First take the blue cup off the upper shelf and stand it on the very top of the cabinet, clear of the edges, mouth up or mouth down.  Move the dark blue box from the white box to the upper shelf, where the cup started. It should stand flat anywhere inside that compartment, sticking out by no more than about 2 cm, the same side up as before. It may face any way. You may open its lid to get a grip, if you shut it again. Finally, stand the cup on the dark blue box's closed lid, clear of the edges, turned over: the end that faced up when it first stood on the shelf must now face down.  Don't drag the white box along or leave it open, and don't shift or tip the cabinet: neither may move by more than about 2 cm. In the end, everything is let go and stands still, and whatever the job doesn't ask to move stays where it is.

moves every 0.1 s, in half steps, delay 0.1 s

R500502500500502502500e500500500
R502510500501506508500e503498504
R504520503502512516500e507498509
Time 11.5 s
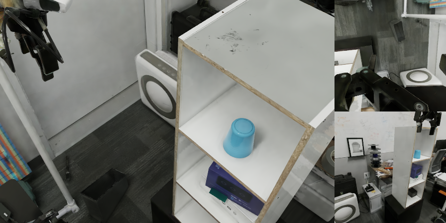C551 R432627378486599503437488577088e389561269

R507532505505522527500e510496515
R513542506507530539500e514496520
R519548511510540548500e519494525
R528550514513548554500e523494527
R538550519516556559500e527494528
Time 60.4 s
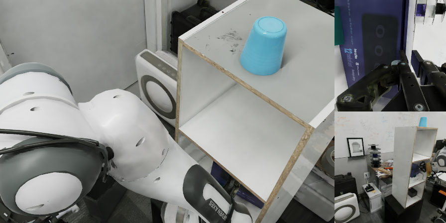C551 R552715364553533578519406527014e459589311

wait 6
R500498502502500498500
R502496502504500497500
R503492504509500493500
R505488507516500488500
R509488509518500486500
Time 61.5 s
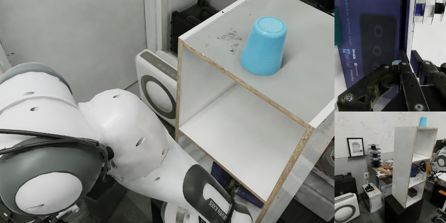C551 R552714364554531578518405525012e459590311

R509492509518500484500
R511496510514500486500
R514498514510498485500
R516500516506498489500
R518502517503498490500
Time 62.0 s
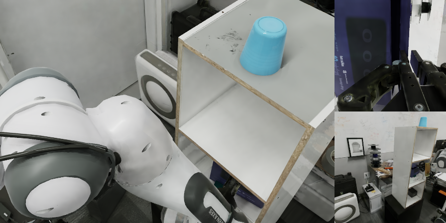C551 R553712367555522581515402516012e461592311

R514504514501500490500
R513506510501500492500
R508508503501500492488
R506508501499500494488
R504508499499500494490
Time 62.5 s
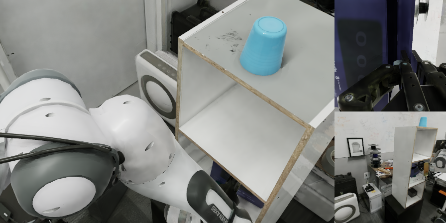C551 R555711370555520581513402515007e462593312

R504508499499500494500
R504508499499500494500
R504508499499500494500
R503508496499500494496
R503506496
R500504498
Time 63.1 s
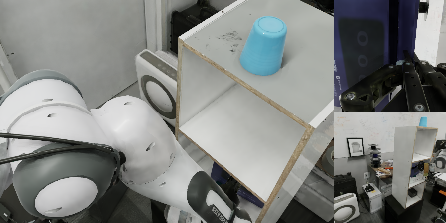C551 R556712370556519581512402515004e462594312

hold
R497502496498498500496
R493502495496498503496
R485502488493498505496
R478502483491498507496
R465502473489496509496
R454500466489496509496
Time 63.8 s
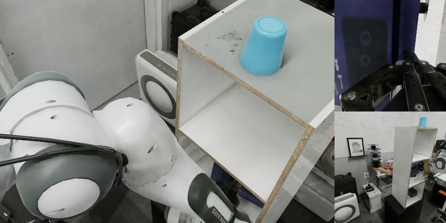C551 R556712369556519581511402516004e463594312

R445498460489494509496
R441496458491494507496
R441496460491492507496
R448496469491492507496
R449498471493492505496
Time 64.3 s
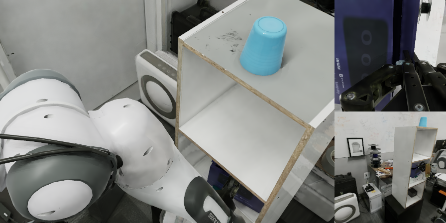C551 R552712365556522580512402518005e462592311

R451498475493492505496
R449500475493492505496
R451500475493492505496
R451500475495492505496
R451500477495492505496
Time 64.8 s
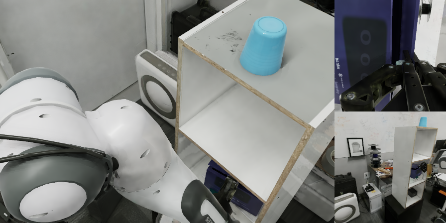C551 R550712363555522580512403519005e461590310

R454500480496492503496
R458500482494492503496
R462498485500492500514
R463498487507492495513
R465498489506492497512
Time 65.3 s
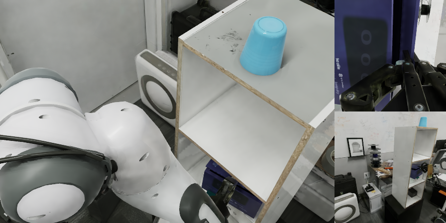C551 R548712362555521581511402518009e461590309

R473498490506494499500
R478496495504494503500
R480494497502494502500
R480494497500494502500
R480494497500494502500
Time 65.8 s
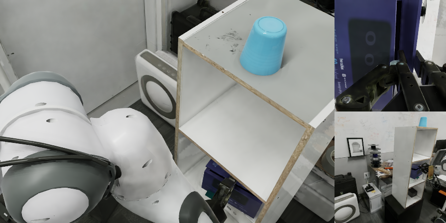C551 R546713361555518582509402516017e462591309

R482494498
R486494496
R488494496
R492492499
R496492499
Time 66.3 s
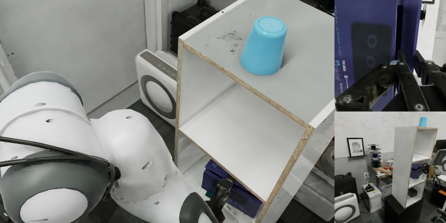C551 R544713360552518583509402516017e462591308

R500494500
R502496500
R506496501
R506496503
R506498503
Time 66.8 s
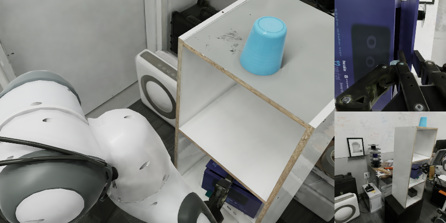C551 R543712360552518583509402516017e462590308

R504500503
R504502503
R502502502
R502502502
R502502502
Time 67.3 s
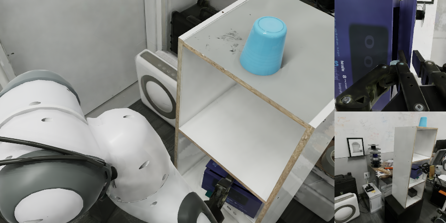C551 R544712360552518583509402516017e461590308

R504502503
R504502501
R504502501
R504502501
hold
hold
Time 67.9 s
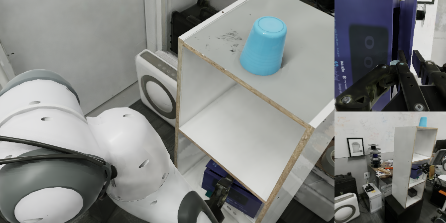C551 R544712360552518583509402516017e461590308

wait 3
R504502501
R506502501
R512502504500504500500
R517502506
R523502507502506500500
R525504509502506500500
R523506507
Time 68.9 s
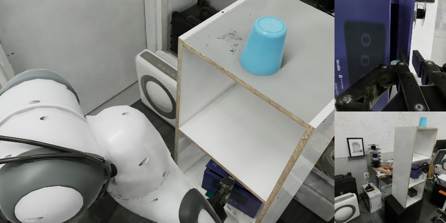C551 R546711361553519583510402516017e461590308

R519510507
R513512506500504500483
R510512503500504500483
R506512503500504500485
R506512503502504500495
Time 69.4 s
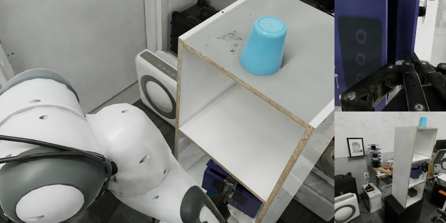C551 R548711362554519582510402516005e461590309

R506512503
R504510503
R504510503
R502508500
R500506498
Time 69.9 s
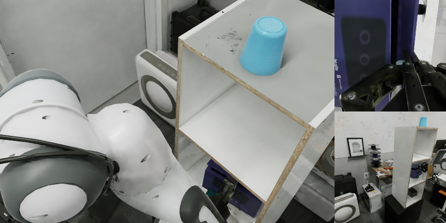C551 R549711362555518581511402515004e461591309

R500504498
R499502496498498500496
R497500496496498501496
R489498494494498503496
R483498492491496505496
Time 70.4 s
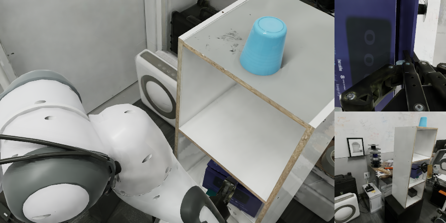C551 R549712362555519581511402515004e462591309

R483498492491496505496
R477494493491494505496
R471494490489494507496
R469494490489492507496
R465496489489492507496
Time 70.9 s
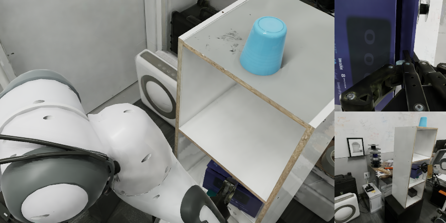C551 R549713362555521581512402517005e462591309

R461496489491492505496
R463498489493492505496
R463498491493492505496
R465498491500492500514
R465498491507492495513
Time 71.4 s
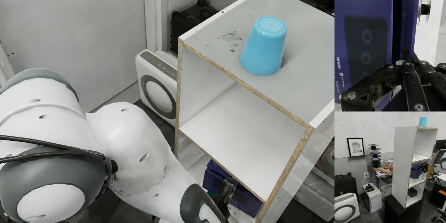C551 R548712361555522581512402518005e461590309

R465498491507492495512
R473494490505494495500
R479494491501494496500
R479492493501494496500
R481490493499494496500
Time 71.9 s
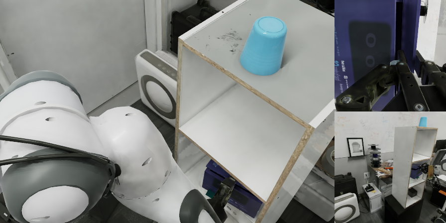C551 R546713361554519582512402515017e462591309

R481490493499494496500
R481492493
R484492496
R490490497
R494490499
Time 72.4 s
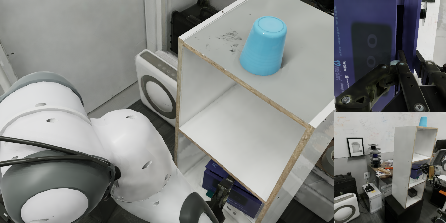C551 R544713360553518583510402516017e462591308

R498490502
R500492500
R502496500
R504496501
R506498501
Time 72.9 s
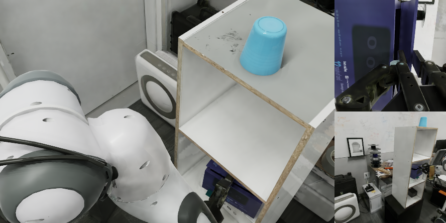C551 R543712360552518583509402516017e462590308

R504498501
R504500501
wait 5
R506500503502502500500
R508498503
R514494504506504497500
R520490503511506493500
R526480503520508488500
R530474502526510483500
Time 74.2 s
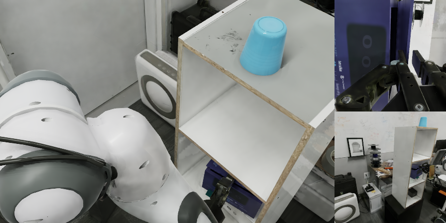C551 R544710361553516583508401514017e462590308

R528470500533510480500
R524468499537508477500
R520470499538508475505
R518472498535506476505
R518480498529506482505
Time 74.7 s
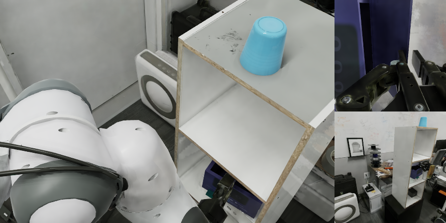C551 R546702361555494583496400495019e465594307

R516488500524506485500
R513494494515506490500
R508498489511506493500
R499498476504506497500e511504477
R488498466502506498500e505492474
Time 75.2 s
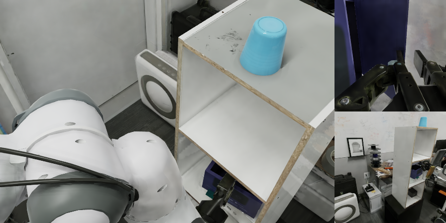C551 R547699361554483582490401486022e468598306

R477496461494506497500
R467494461487506494500
R463490475477504489500
R464492485468504484500
R466494498460504479500
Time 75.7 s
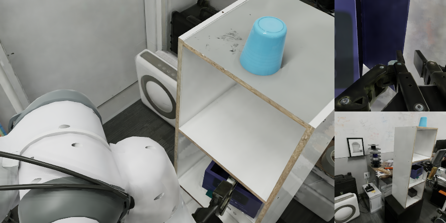C551 R544700355557488581486401495022e467595304

R467498508457502476500
R468500514455502474500
R470502512453500474500
R472502510453500472505
R475502509453500472505
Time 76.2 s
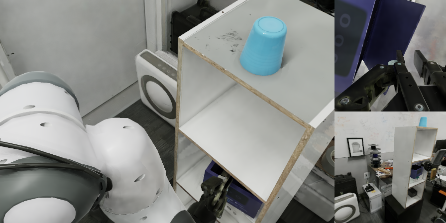C551 R540701357556502583471407522023e460587305

R477502509455498472505
R477502507455498472500
R479502507455498472500
R479502507455496472500
R479502507455494472500
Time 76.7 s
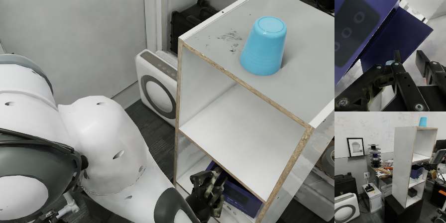C551 R536703359555517582455424546028e453582307

R481500508456494470500
R481500510456492470500
R481502510456490470500
R481502510455490472505
R483502508457488472505
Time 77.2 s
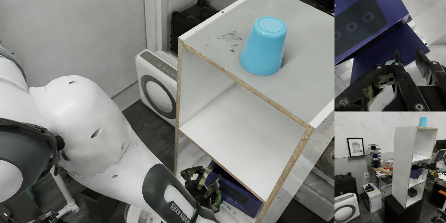C551 R532705361553530580441446560028e447577308

R483500508457486472505
R485500508457486472500
R491498507471490478500
R493496509472488480500
R495500507472488480500
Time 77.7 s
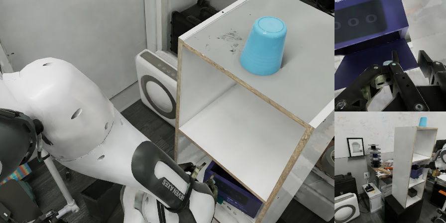C551 R528706363550544575427475564034e441574309

R497500508474488482500
R499500510474488482500
R498500512474486482500
R499498510478488483500
R501496510482488485500e481500520
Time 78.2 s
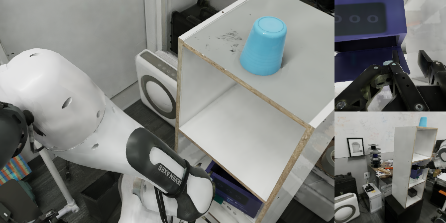C551 R526707364549551571421492560034e438573309

R505496509489492490500e485500518
R505496507493496493500
R505498507495496495500
R508500503
R510498503
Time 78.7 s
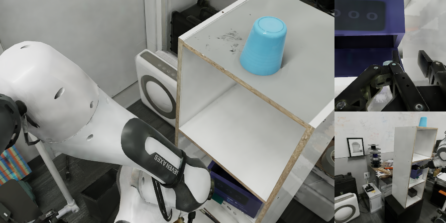C551 R525707365548553570418499558034e436572311

R508500503
R505502505
R501504504
R502504502
R502506500
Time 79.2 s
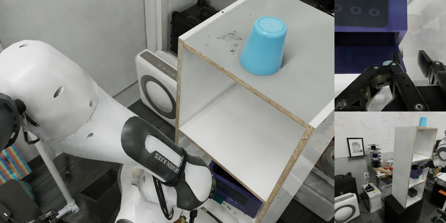C551 R526706365549553569418500557034e436572311

R502506500
R500506500
hold
hold
hold
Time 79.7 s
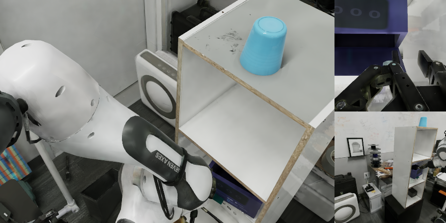C551 R526707365548554569418501557034e436573312

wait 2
R503500504
R505504509
R514512520500502502500
R518520529497502504500
R525530540497502506500
R530538548497502508500e509544566
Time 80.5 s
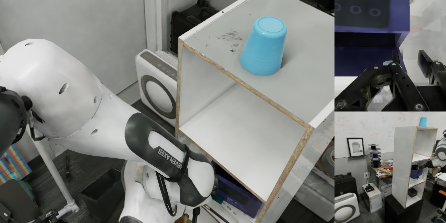C551 R528708367548554569417502556034e437574314

R533546553497504508500e510552574
R536550551497504506500
R528542536499506504500
R531538528499506504500
R530530520502508502500
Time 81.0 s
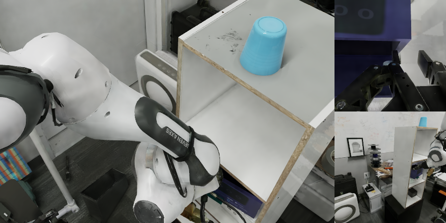C551 R531713376546556569416502554034e439581323

R530524520504508503500e503534541
R524522519504508503500e499532538
R519520521504508503500
R515518520506508503500
R516516514506508503500
